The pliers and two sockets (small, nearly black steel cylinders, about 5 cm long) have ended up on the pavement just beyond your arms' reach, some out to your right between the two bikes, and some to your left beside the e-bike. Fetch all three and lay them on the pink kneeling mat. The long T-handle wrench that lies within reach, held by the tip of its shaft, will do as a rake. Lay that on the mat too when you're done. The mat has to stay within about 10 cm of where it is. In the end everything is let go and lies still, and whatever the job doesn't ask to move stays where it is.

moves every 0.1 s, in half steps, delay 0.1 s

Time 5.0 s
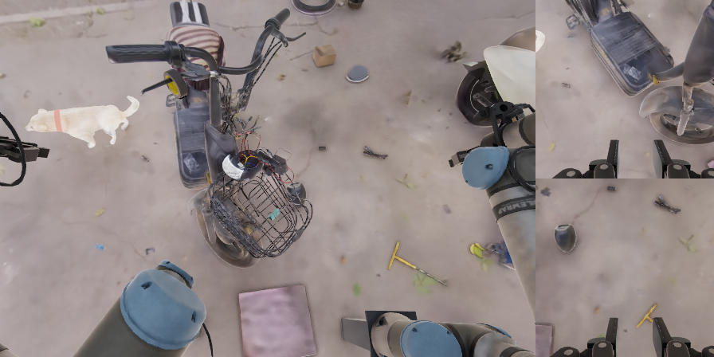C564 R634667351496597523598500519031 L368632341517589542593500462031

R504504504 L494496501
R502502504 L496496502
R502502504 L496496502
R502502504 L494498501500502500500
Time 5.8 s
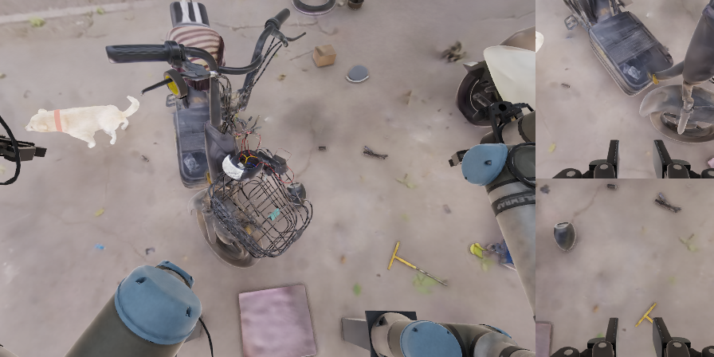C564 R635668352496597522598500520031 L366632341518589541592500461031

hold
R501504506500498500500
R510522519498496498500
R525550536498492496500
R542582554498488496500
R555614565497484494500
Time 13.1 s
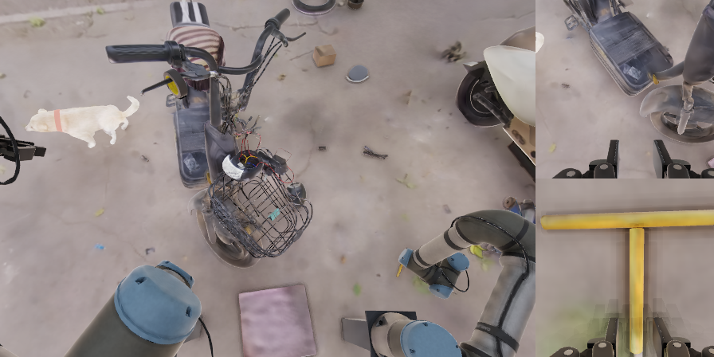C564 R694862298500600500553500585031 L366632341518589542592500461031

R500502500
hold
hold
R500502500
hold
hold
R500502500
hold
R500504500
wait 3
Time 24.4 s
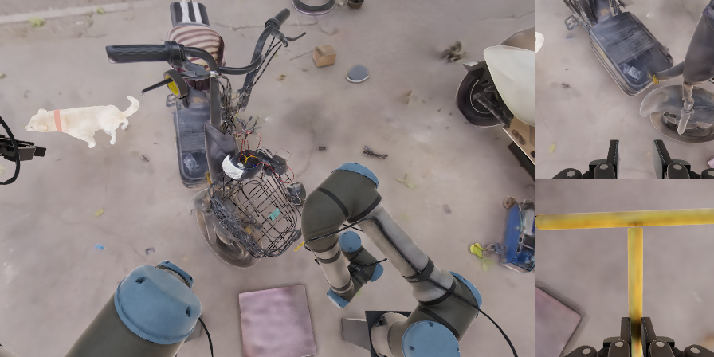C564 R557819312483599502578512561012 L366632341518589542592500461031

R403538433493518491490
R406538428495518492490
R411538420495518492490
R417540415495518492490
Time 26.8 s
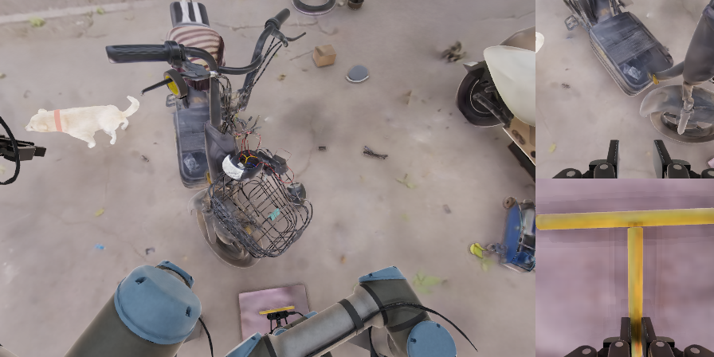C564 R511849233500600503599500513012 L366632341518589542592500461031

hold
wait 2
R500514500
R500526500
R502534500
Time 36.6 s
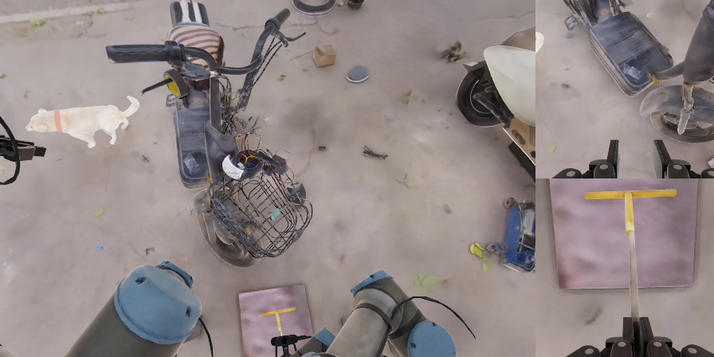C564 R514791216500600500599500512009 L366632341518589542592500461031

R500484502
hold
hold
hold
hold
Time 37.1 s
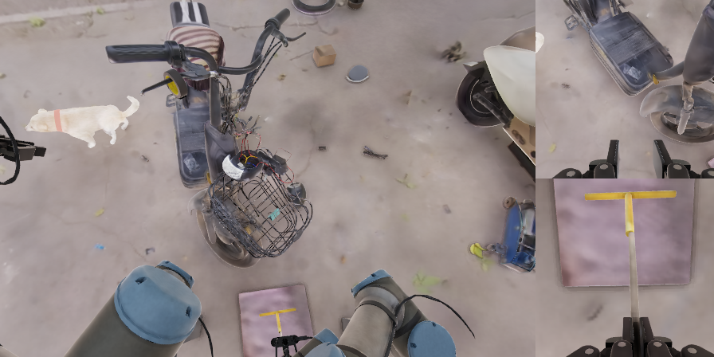C564 R514787216500600500599500512008 L366632341518589542592500461031

hold
hold
hold
hold
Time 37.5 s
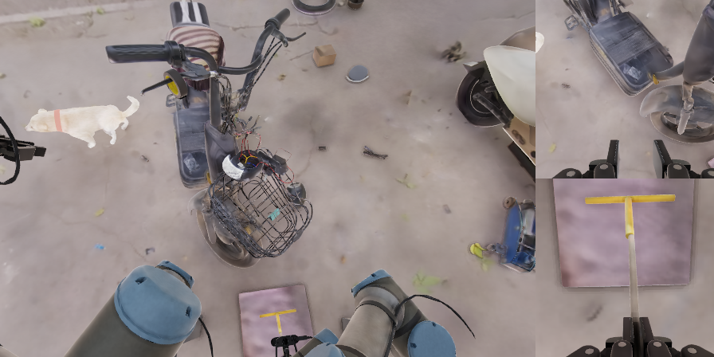C564 R514787216500600501599500512008 L366632341518589542592500461031

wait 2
R499482516494500499492
R499464532490498499492
R501434558486498499492
R504418571486498497492
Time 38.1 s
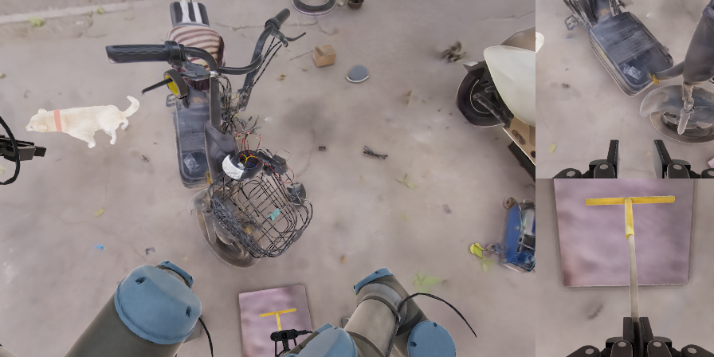C564 R514783220500600497599500513008 L366632341518589542592500461031

R513406583486502499492
R521406584486506499492
R533406585490510499492
R535406581492512499492
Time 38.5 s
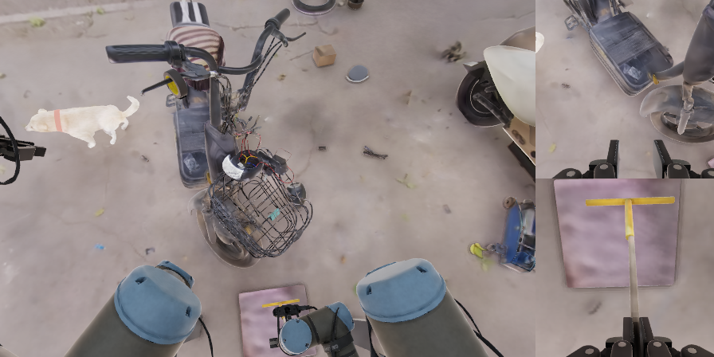C564 R517765236502599487599500510008 L366632341518589542592500461031

R545408580496514500492
R547412580496516500492
R553414579498516500492
R555414579498518502492
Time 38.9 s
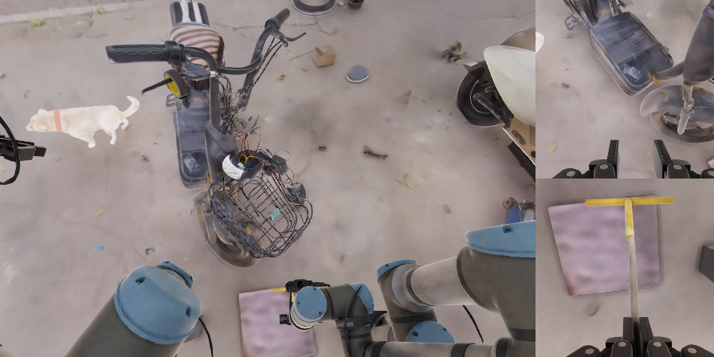C564 R525751250501599485600499502008 L366632341518589542592500461031

R558414577500518502492
R558414577498520502492
R560414575498518500492
R562416576498518502492
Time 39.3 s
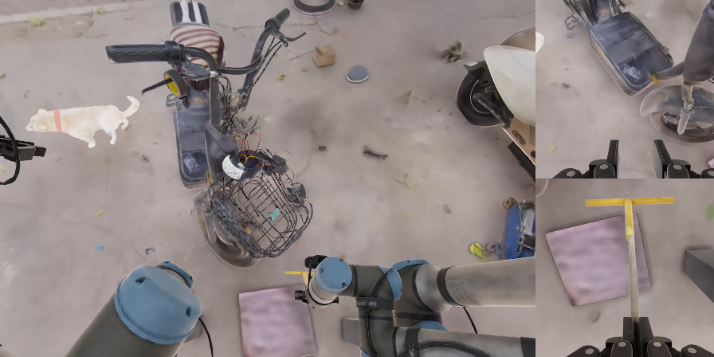C564 R536735264499599484600500490008 L366632341518589542592500461031

R564416576498518502492
R566418576496518502492
R566416576496516502492
R564418576494514501492
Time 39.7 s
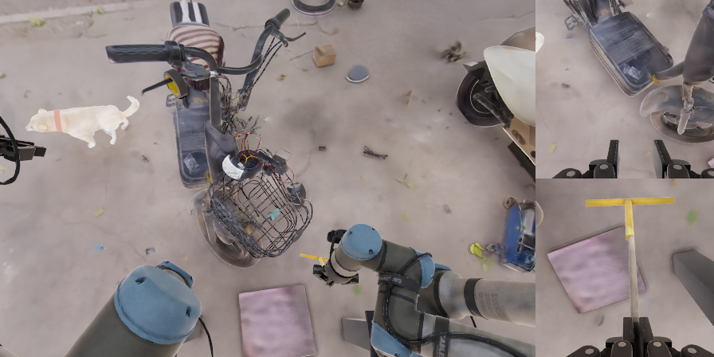C564 R548720278496598483598500479008 L366632341518589542592500461031

R564418576494514503492
R564418578490514503492
R564418578490512503492
R562418578486508503492
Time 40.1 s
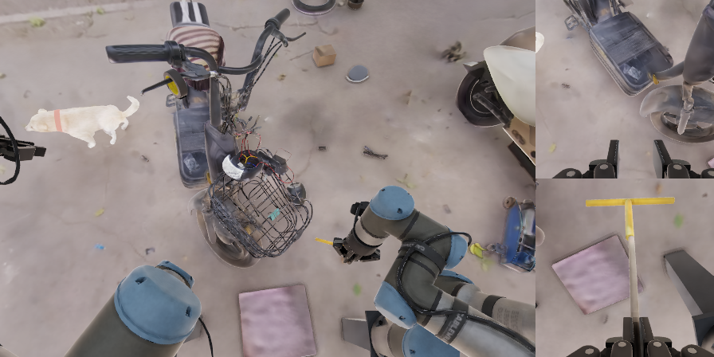C564 R560705292493597479595500470008 L366632341518589542592500461031

R558420577486506505492
R556420577483504507492
R545432564485504507492
R536446549488502505492
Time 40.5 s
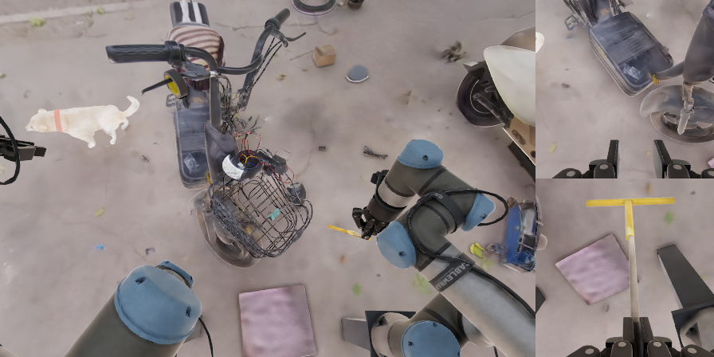C564 R570691306489595470594500467008 L366632341518589542592500461031

R518472526492502503492
R507488511
hold
hold
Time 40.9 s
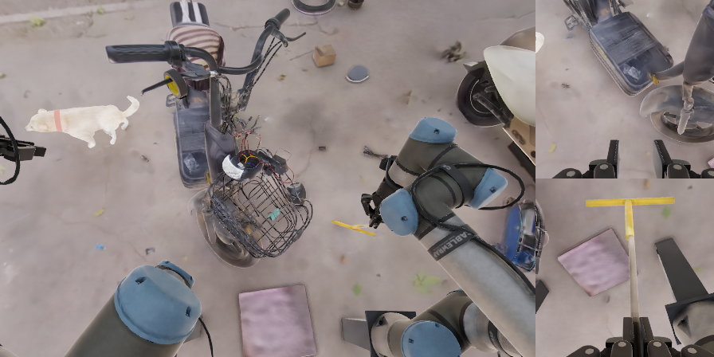C564 R574686311487593465594500466008 L366632341518589542592500461031

R497498506502498500492
R494498528
R485500561506496501492
R478504594508496503492
R473510624512492503492
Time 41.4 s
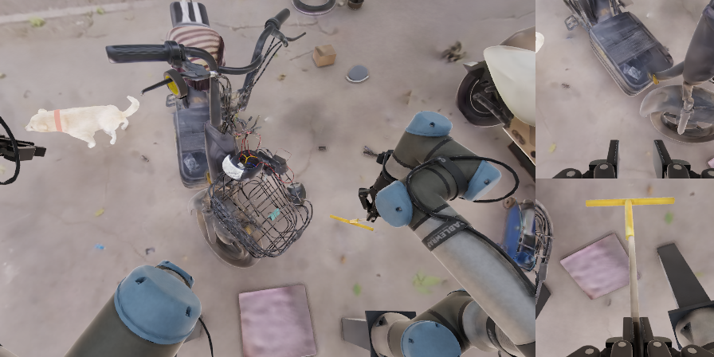C564 R572686318488594467594501467008 L366632341518589542592500461031

R473520654514492503492
R472532680516490503492
R475548701518490504492
R479566719520488502492
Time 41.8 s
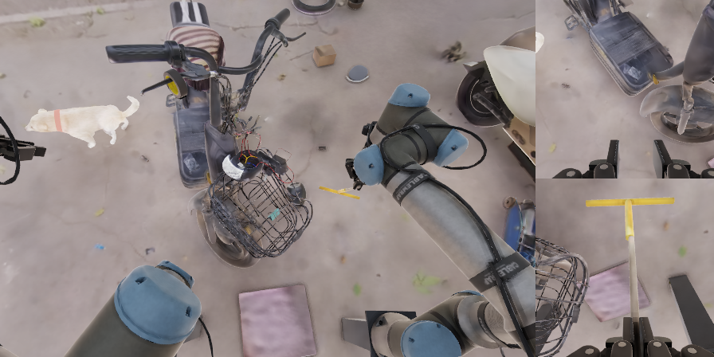C564 R567690346487596475596506473008 L366632341518589542592500461031

R488590730520486500492
R498612737520486500492
R512634736520486500492
R524654733522486498492
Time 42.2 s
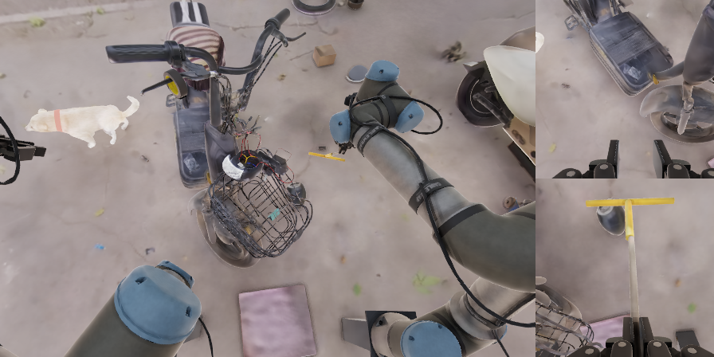C564 R565707388488598486598509482008 L366632341518589542592500461031

R537672720522486496492
R549686703520486496492
R560696684519488494492
R568702660519488494492
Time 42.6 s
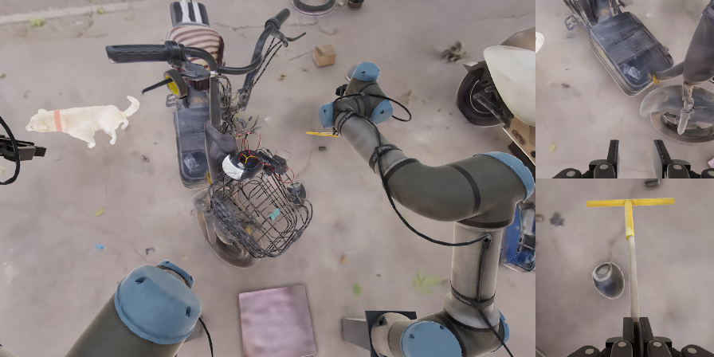C564 R572739428491600499599509492008 L366632341518589542592500461031

R575702635519490494492
R577696611517490493492
R577684589515490493492
R571666566513492493492
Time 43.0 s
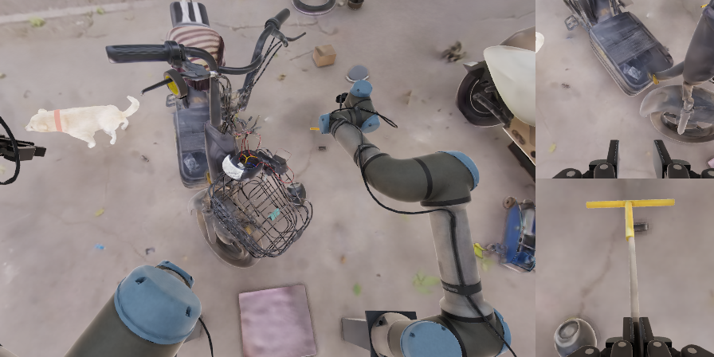C564 R586775453495599510600505499008 L366632341518589542592500461031

R564642546511492493492
R553616533508494495492
R540588520506496495492
R525552512
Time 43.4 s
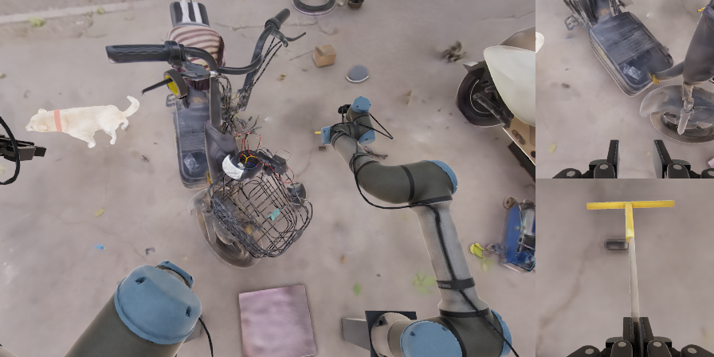C564 R597800461498599516600501504008 L366632341518589542592500461031

R510522505
R502504502
hold
hold
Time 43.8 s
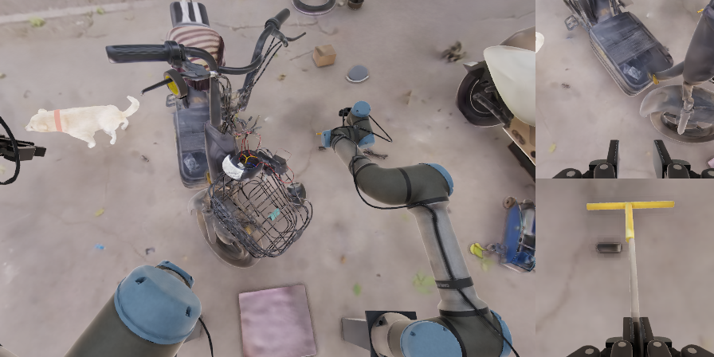C564 R599805462499598517600500505008 L366632341518589542592500461031

hold
R499512492
R499520486
R500528482
R499524484
R497526484
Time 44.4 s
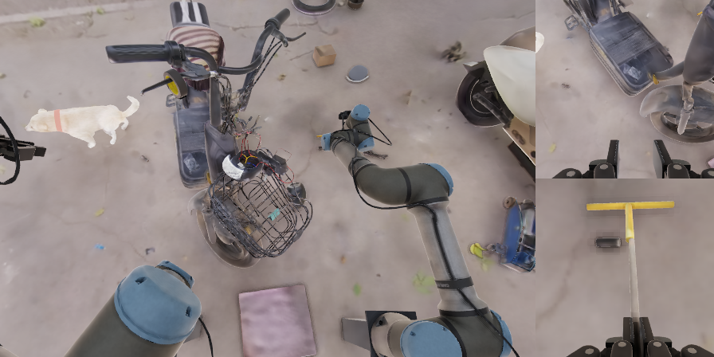C564 R599808459499599517600500505008 L366632341518589542592500461031

R498528480
R498526482
R500526482
R499522490
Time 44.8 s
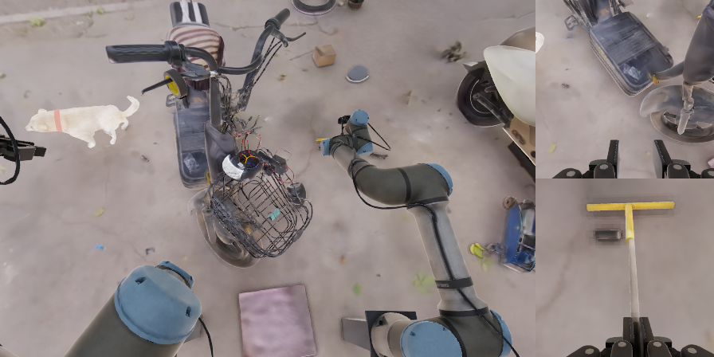C564 R599813456499599517600500505008 L366632341518589542592500461031

R499524494
R499524488
R500522482
R500520478
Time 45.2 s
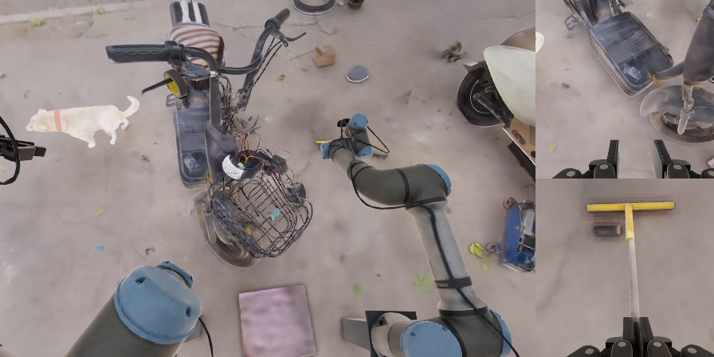C564 R599818454499599517600500505008 L366632341518589542592500461031

R500514482
R500516480
R502518476
R500518478
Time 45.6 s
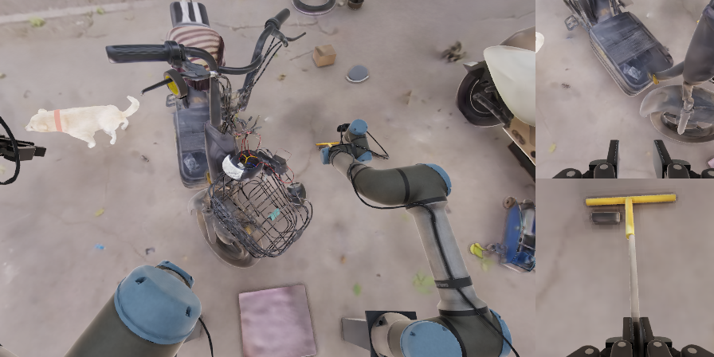C564 R599822450499599517600500505008 L366632341518589542592500461031

R500516480
R500510476
R500502472
R501496470
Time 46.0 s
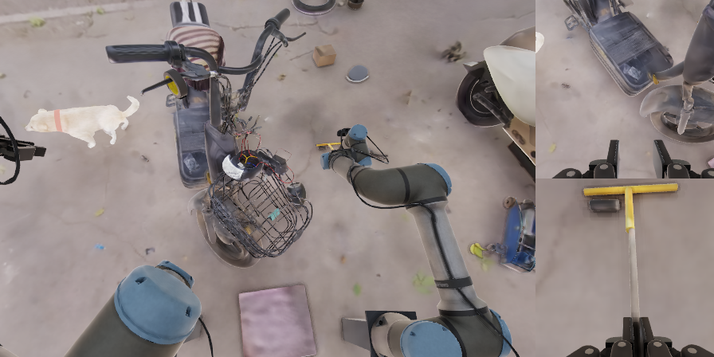C564 R600825445499599517600500505008 L366632341518589542592500461031

R501494470
R501496470
R501496470
R500496478
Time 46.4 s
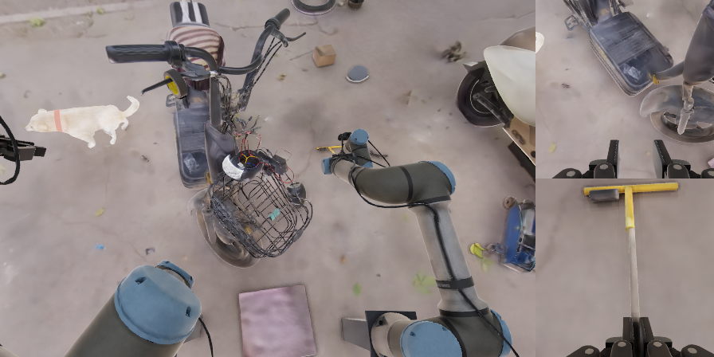C564 R600825439499599517600500505008 L366632341518589542592500461031

R500496476
R500496474
R499496470
R501496470498500500492
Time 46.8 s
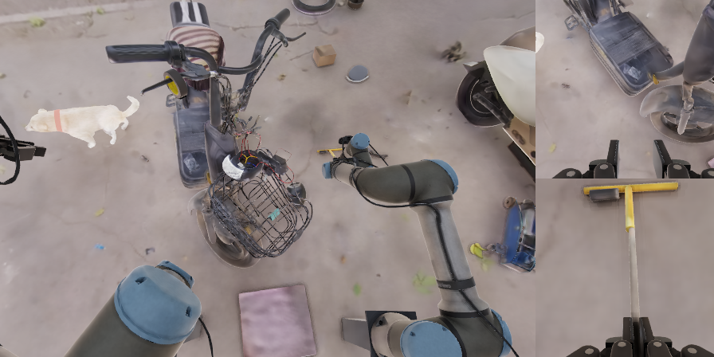C564 R600825433499599517600500505008 L366632341518589542592500461031

R498496472
R501496470
R500496476
R500496476
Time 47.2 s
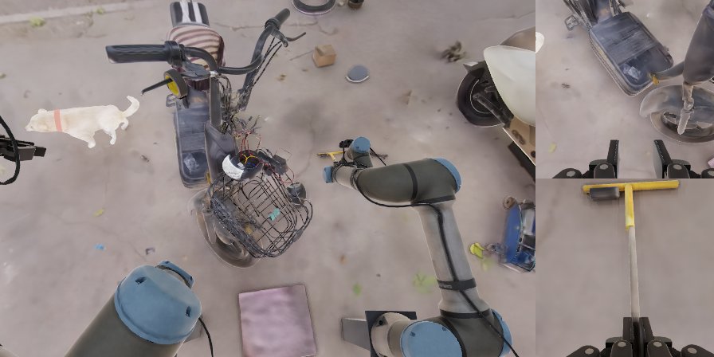C564 R600825428500599516600500505008 L366632341518589542592500461031

R500496476
R499496470
R501496470
R501496470
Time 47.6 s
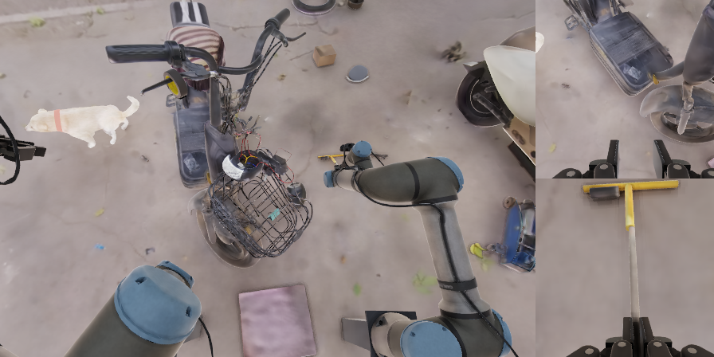C564 R601825423500599516600500505008 L366632341518589542592500461031

R501496470
R500496476
R500496476
R500496474
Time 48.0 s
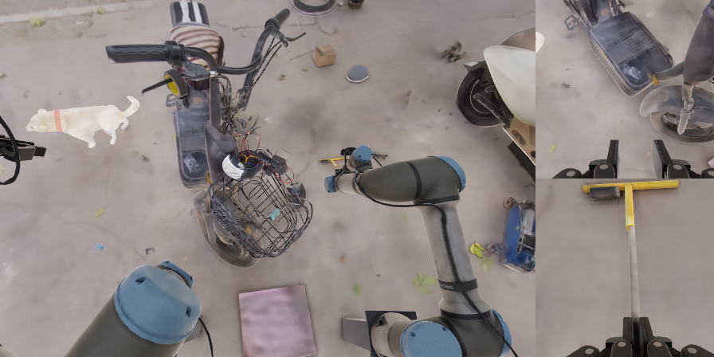C564 R601825417500599516600500505008 L366632341518589542592500461031

R499496470
R499498470
R500498472
R501498470498500500492
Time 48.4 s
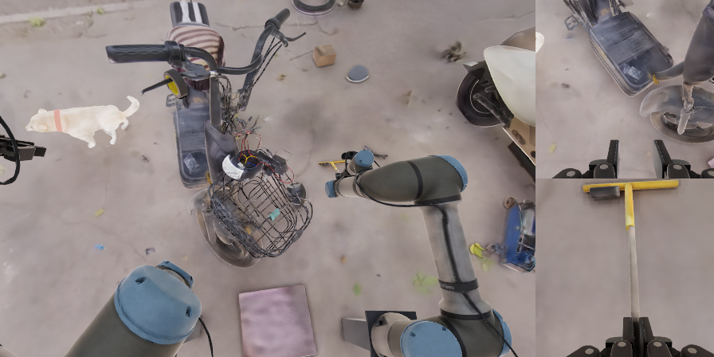C564 R601825411500599516600500505008 L366632341518589542592500461031

R500496476
R500496476
R500498474
R501498470
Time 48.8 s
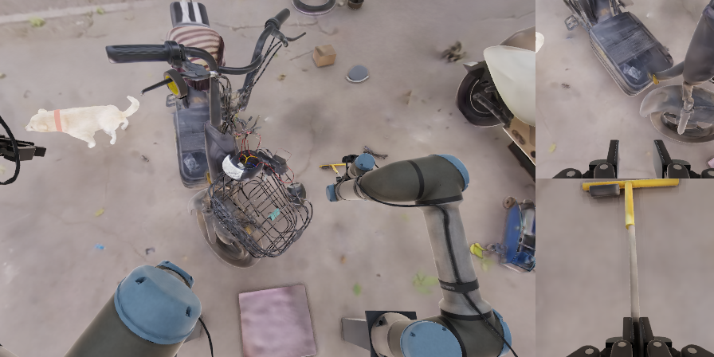C564 R601826406500599515600500505008 L366632341518589542592500461031

R501496470
R501496470
R501496470
R500498476
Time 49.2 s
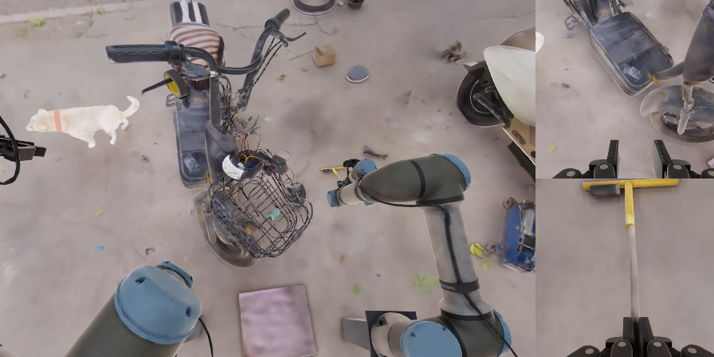C564 R602826400500599515600500505008 L366632341518589542592500461031

R500498476
R500498474
R501496470
R501496470
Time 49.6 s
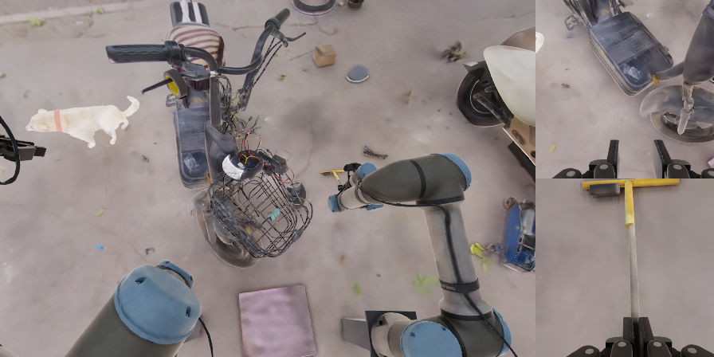C564 R602826395500599515600500505008 L366632341518589542592500461031

R499496470
R499498470
R500498476
R502498476
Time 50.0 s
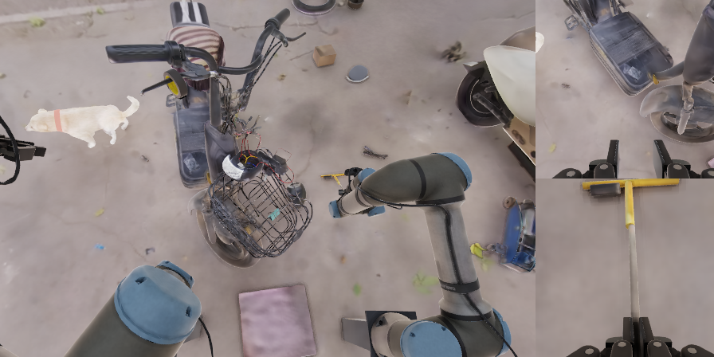C564 R602826389500599515600500505008 L366632341518589542592500461031

R500498474498500500492
R501498470
R501498470
R501498468
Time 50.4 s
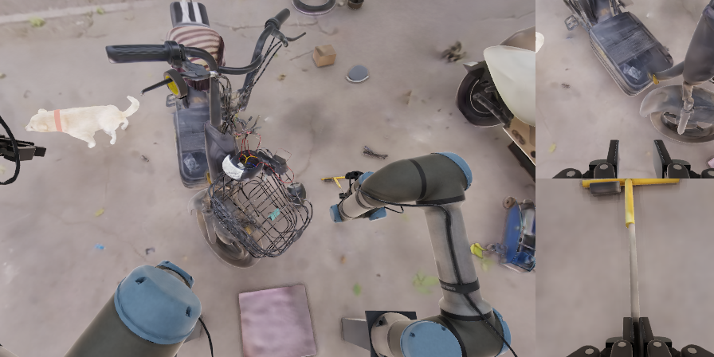C564 R603826384500599514600500505008 L366632341518589542592500461031

R499496470
R498496476
R500498482
R501498484
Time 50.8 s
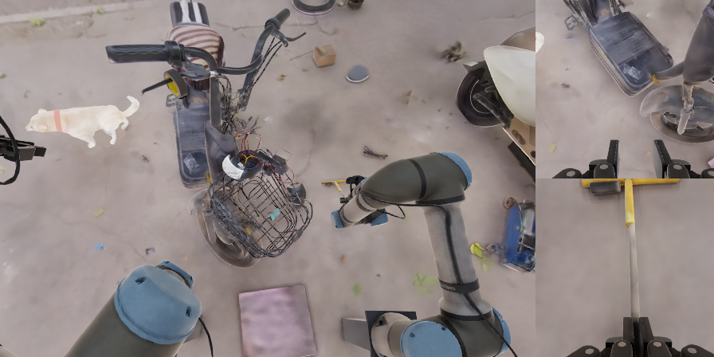C564 R603826378500599514600500505008 L366632341518589542592500461031

R501498486
R499498488
R499498494
R498498496
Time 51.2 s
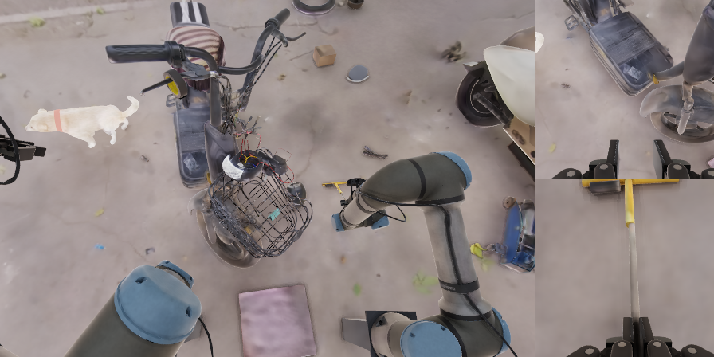C564 R603826376500599514600500505008 L366632341518589542592500461031

R499482514
R498466528
R498436546
R498416552
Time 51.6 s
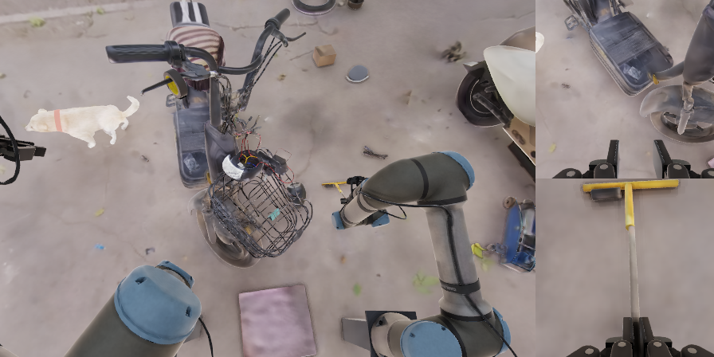C564 R603823378500599513600500505008 L366632341518589542592500461031

R497394532
R500388504
R501394466
R502402450
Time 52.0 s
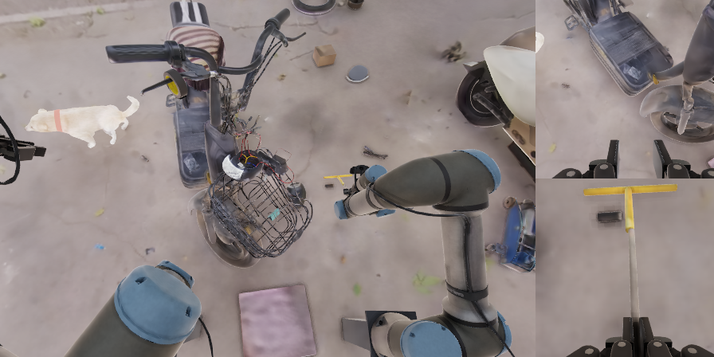C564 R603805382500599514600500505008 L366632341518589542592500461031

R500424448
R502440458
R500470478
R501486490
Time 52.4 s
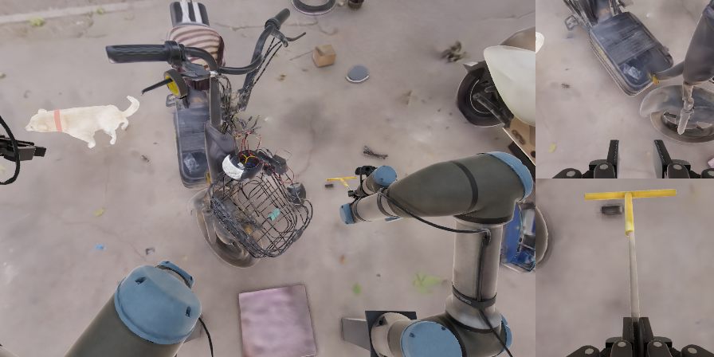C564 R603792373500599514600500505008 L366632341518589542592500461031

hold
hold
hold
hold
